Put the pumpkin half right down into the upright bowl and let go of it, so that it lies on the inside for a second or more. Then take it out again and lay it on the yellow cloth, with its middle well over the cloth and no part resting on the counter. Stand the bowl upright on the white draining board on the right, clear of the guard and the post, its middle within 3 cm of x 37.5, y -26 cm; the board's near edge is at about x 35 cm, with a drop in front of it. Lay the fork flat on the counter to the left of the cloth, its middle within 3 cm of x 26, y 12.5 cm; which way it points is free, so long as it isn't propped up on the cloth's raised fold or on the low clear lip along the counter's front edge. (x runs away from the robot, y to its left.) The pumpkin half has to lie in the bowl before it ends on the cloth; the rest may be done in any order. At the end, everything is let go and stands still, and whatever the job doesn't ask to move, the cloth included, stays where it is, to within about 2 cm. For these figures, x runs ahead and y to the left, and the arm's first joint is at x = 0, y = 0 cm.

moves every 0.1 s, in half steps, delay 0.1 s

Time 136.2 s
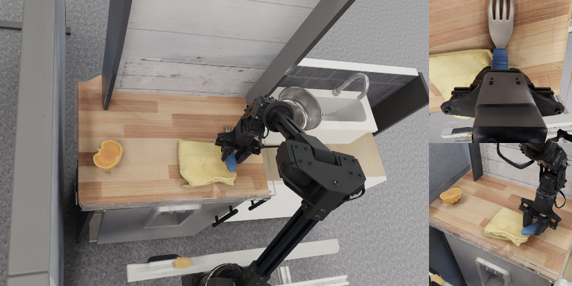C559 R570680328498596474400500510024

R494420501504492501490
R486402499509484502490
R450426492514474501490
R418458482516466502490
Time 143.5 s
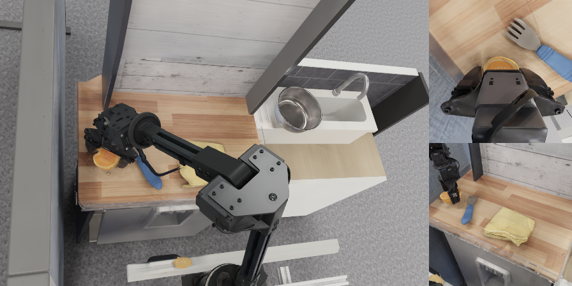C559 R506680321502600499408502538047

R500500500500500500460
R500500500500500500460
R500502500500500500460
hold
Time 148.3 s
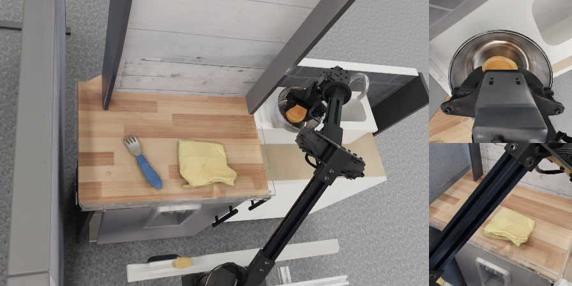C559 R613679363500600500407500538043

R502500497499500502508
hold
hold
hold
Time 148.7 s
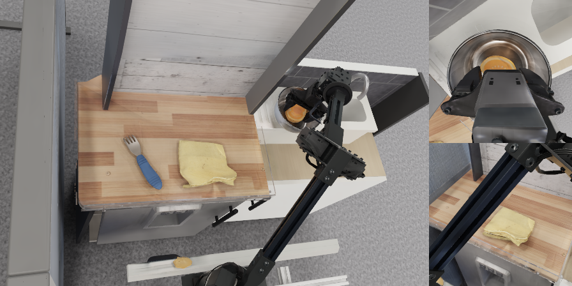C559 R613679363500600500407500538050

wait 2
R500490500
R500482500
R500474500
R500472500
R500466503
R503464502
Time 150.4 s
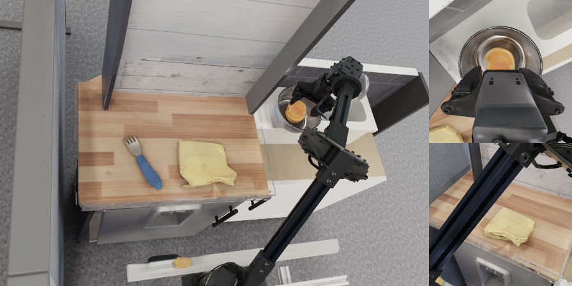C559 R613670363499600500407499538050

hold
hold
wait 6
R499482502
R500462500500498500500
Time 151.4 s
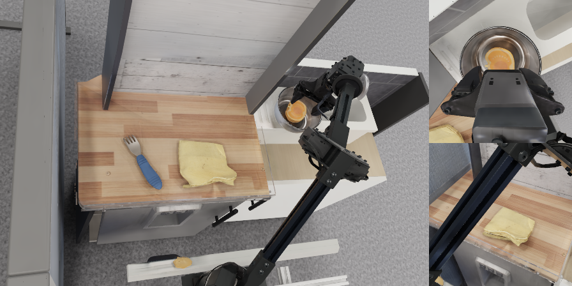C559 R612669362499600499407499538050

R499476504
R498496506502496497500
R495522504
R496538502500496500500
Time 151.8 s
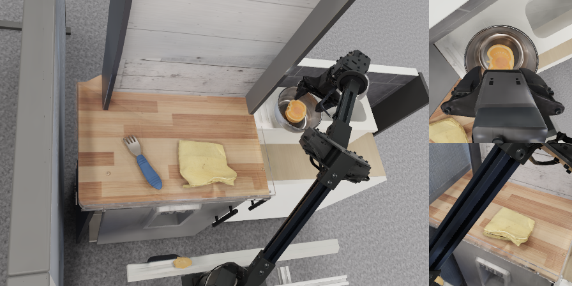C559 R612665363499600500407499537050

R499536502
R499532502
R499522502
R499514502
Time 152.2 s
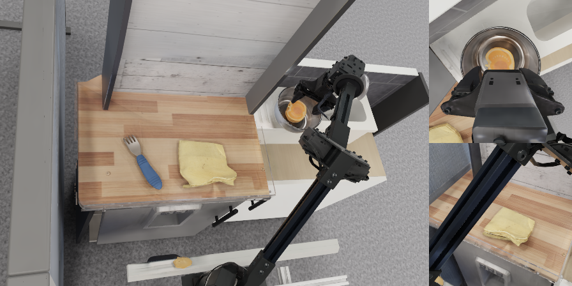C559 R613669363499600500407499536050

R498508503
R500508503
R499510502
R498510503
R499506502
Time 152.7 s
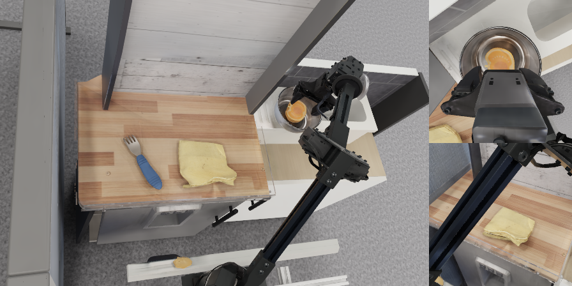C559 R613670363499600500407499536050

R500504500
hold
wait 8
R494506501
R487510500
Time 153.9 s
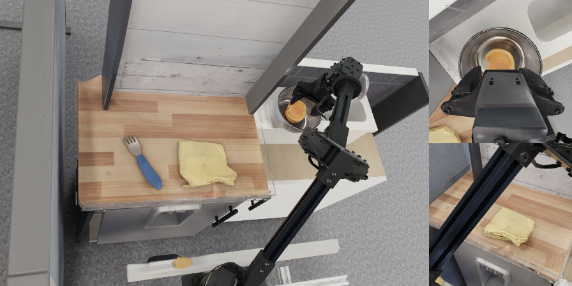C559 R613671363499600500407499536050

R490516500
R494516501
R496510502
R496506499
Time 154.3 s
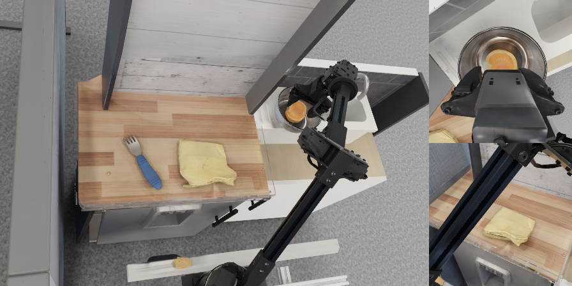C559 R612673363500600500406499535050

hold
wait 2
R497506500
R497512500
R497516500
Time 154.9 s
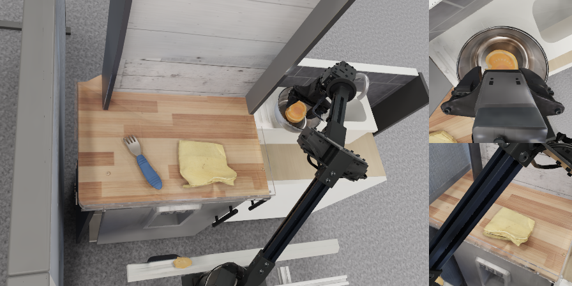C559 R612675363500600500406500535050

R499516502
R497518500
R500518500
R497512500
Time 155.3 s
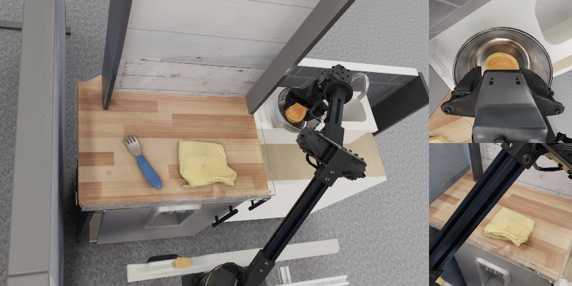C559 R612678363500600500406500535050

R497504500
hold
hold
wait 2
R497500500500500500460
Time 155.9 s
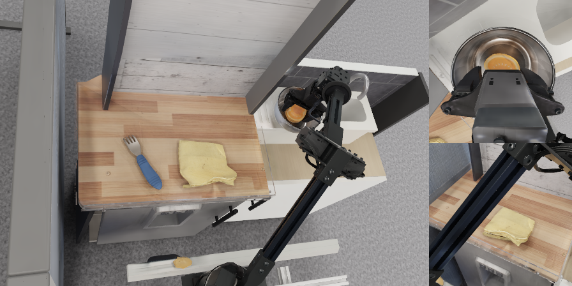C559 R612679363500600500406500535050

R498500499500500500460
R500500500500500500460
R498502499500500500460
R500500500500500500460
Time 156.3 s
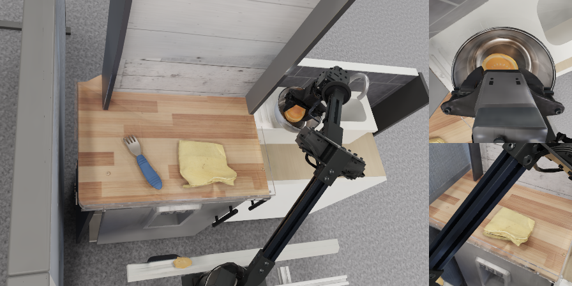C559 R612679363500600500406500535043

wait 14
R498478499
R500452500
R500420500
R503392502
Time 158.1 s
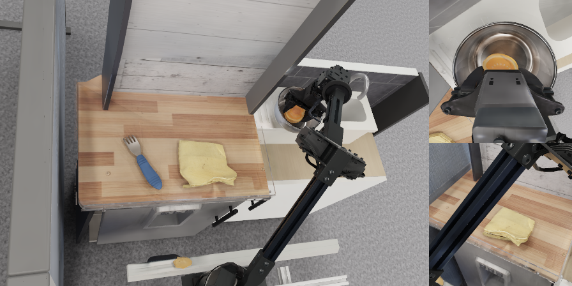C559 R611674362498600497406499535042

R490398477505500496490
R476418449
R461452422502498497490
R456480410
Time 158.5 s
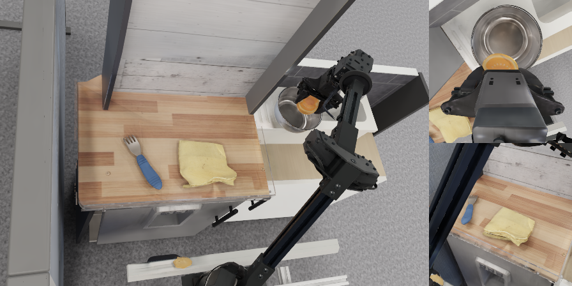C559 R607659355498600499406499535042

R446490406501496498490
R444488409
R433488420
R420490431503496500490
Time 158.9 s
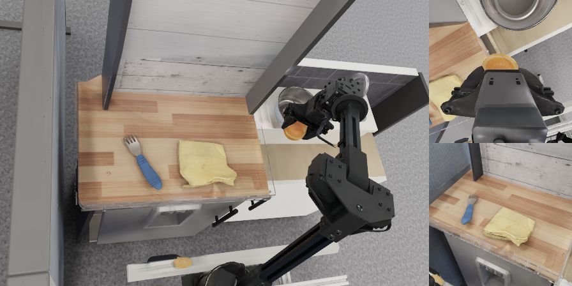C559 R596658337498600498406499534042

R409492448504494498490
R404492461502496497490
R396492478502494497490
R395494489504492498490
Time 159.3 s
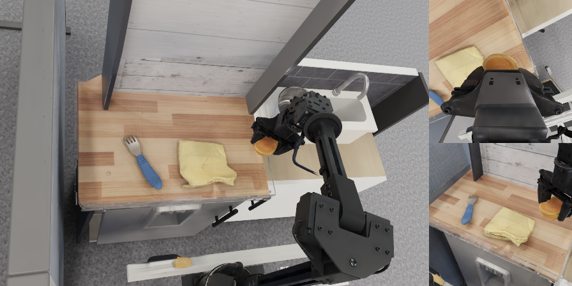C559 R577657327499600498406499533042

R396506493504492498490
R402518493503494500490
R436548494503494500490
R472572496501494498490
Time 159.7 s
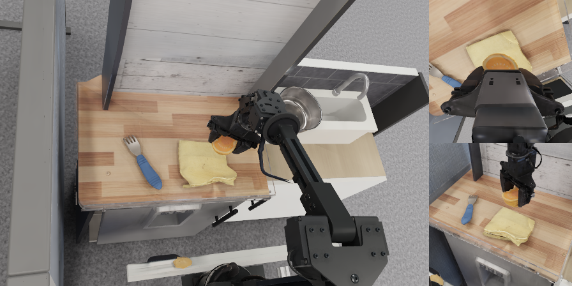C559 R556660326499600500405499530042

R491572495
R499562494
R501544498
R501532498
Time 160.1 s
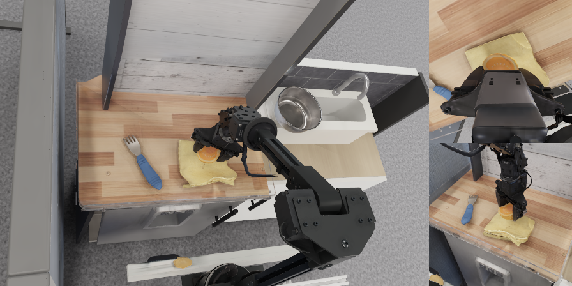C559 R555673326501600500404501529042

R500516500
R500506497
hold
hold
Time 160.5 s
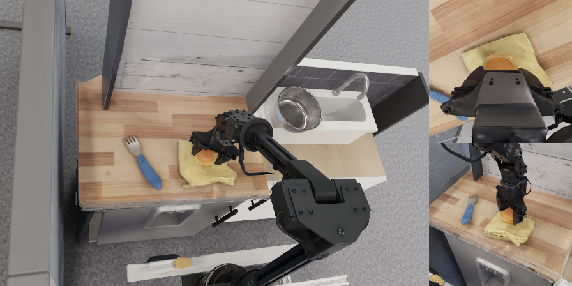C559 R555676326501600500404501529042

R500500500500500500514
R501502498500500500510
R501502498500500500508
hold
hold
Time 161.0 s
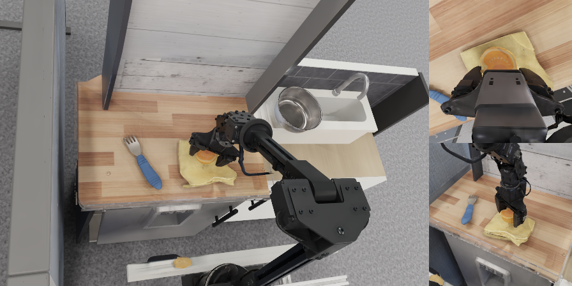C559 R555676326501600500404501529050

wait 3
R500488500
R499478502
R499472502
R500470500
R501468498
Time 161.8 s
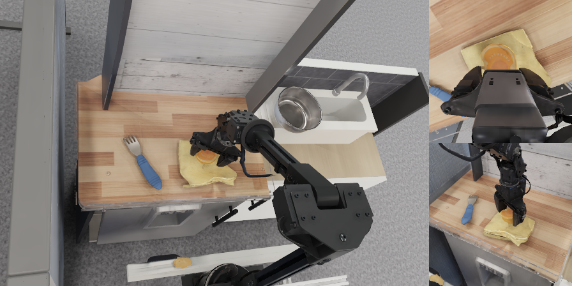C559 R555674325501600499404501529050

R500468503
R500450503
R499434502
R500432503
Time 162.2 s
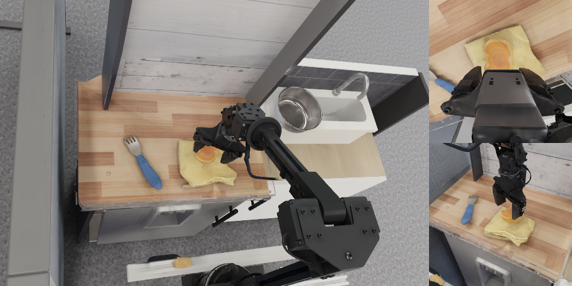C559 R554667324500600498404501529050

R502440504
R500464503
R500484503
R503494500
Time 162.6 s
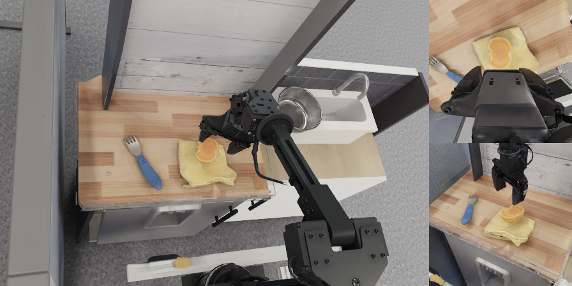C559 R554658325500600499404500529050

R501494498
R501494498
R500496500
hold
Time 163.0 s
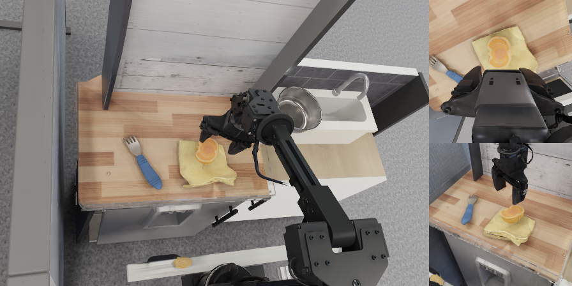C559 R554658325500600499404500529050

hold
hold
hold
hold
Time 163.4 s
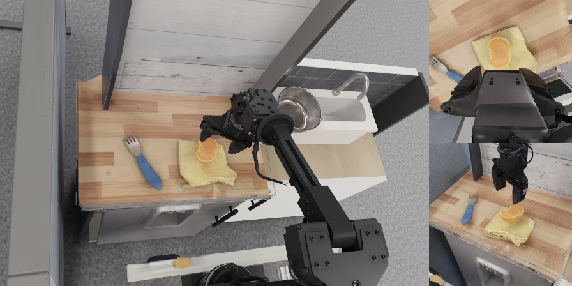C559 R554658325500600499404501529050

hold
hold
hold
hold
